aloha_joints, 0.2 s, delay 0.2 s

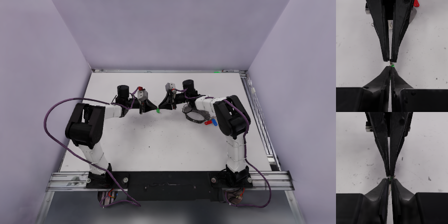R joints 26 123 76 22 -69 -22, 377 49 113, -12 98 -15, 99 12 -2, 2. L joints -11 109 54 25 69 27, 373 79 109, 12 -98 -18, -99 -13 1, 3. Camera -110 11 854, 52 -1 -86, -1 -100 0
[-0.188, 1.897, 0.943, 0.442, 1.211, 0.477, 0.04, 0.450, 2.154, 1.326, 0.389, -1.205, -0.391, 0.03]

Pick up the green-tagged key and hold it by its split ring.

[-0.187, 1.893, 0.942, 0.438, 1.212, 0.481, 0.00, 0.449, 2.155, 1.319, 0.418, -1.210, -0.373, 0.19]
